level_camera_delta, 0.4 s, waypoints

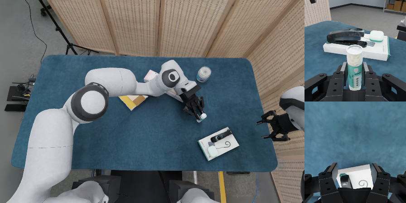R 545 726 159, -23 97 -5, 19 0 -98, 54. L 277 795 250, 56 37 -74, -80 0 -60, 22. Camera 858, 2 92 38, 100 -2 0

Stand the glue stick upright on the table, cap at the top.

R500500500 L499498502500499500542
